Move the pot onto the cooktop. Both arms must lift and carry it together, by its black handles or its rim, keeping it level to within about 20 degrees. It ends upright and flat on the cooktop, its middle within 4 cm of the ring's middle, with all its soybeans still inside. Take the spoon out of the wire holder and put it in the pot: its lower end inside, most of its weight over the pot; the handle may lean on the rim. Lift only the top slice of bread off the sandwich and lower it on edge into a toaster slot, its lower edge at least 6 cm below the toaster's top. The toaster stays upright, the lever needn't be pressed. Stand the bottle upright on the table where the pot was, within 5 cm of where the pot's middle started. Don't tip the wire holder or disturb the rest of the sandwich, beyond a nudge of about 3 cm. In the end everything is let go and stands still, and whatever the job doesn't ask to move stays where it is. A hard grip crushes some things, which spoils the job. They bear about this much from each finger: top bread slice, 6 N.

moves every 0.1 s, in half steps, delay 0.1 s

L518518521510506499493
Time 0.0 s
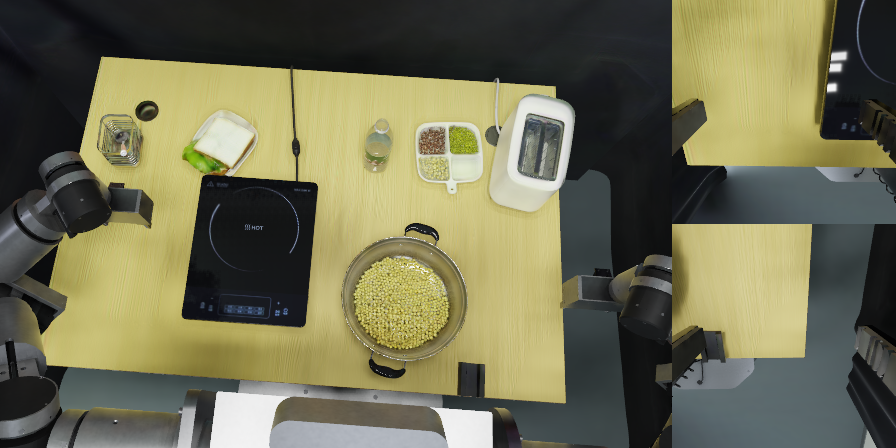C572 R619788298500600499600500490078e661743261 L400785341500600502600500493077e359740300

L538532543522512496492
L553550562530518493491e501520488
L562560573536520493493e505530484
L567564579540522493492
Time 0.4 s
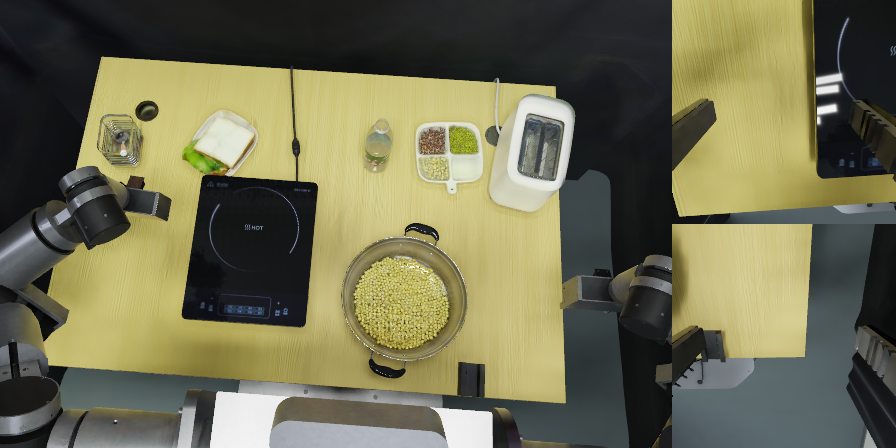C572 R619788297500600499600500490078e661743261 L409794353505597524598500479066e360746297

L571568580540524493493
L571568580540524493491
L571566580541522490493
L571566580539522491493
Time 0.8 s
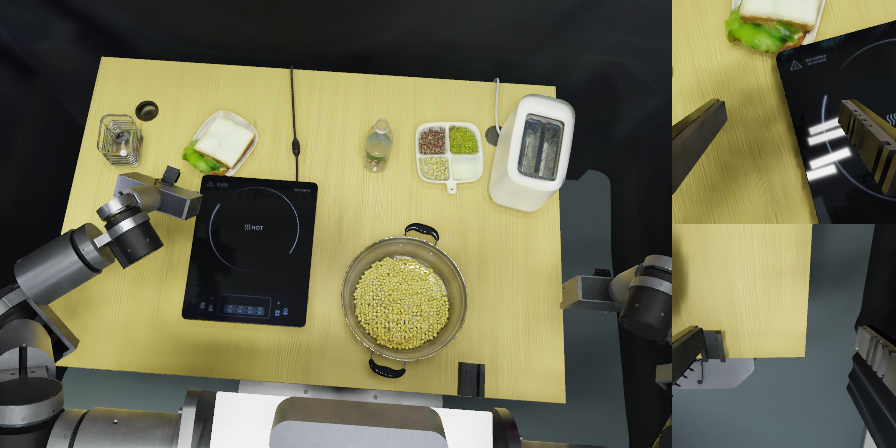C572 R619788297500600499600500490078e661743261 L424809371517585550593504462055e365756292

L569566579538522493495
L560560573530518493500
L552556568524514494500
L537542559514506495500
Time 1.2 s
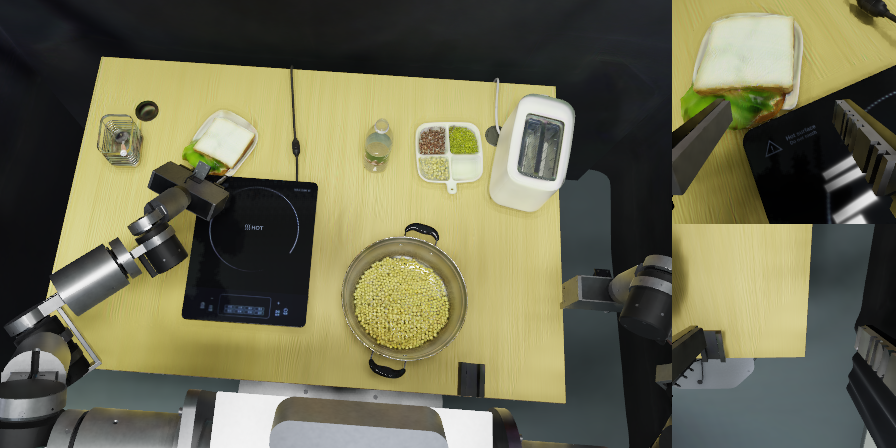C572 R619788297500600499600500490078e661743261 L435822384527573563587510451051e372764288

L526534548506502498500
L519520535
L514510521
L505502512
